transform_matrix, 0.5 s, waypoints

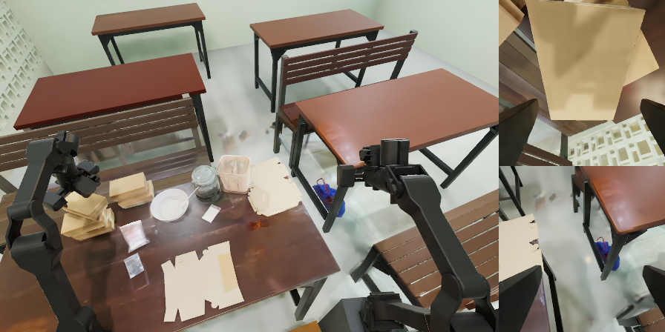R 354 -407 275, 76 -1 -65, -2 -100 -1, 86. L 410 529 185, 6 34 -94, -93 36 7, 86. Camera -111 -55 854, 67 -2 -75, -6 -100 -3
right matrix: 0.645 -0.025 0.763 0.354 -0.023 -1.000 -0.014 -0.407 0.763 -0.009 -0.646 0.275; gripper: 0.086
left matrix: -0.357 -0.932 0.060 0.410 -0.870 0.355 0.341 0.529 -0.340 0.069 -0.938 0.185; gripper: 0.086

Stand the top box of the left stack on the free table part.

left matrix: -0.398 -0.917 0.043 0.410 -0.854 0.387 0.347 0.529 -0.335 0.101 -0.937 0.138
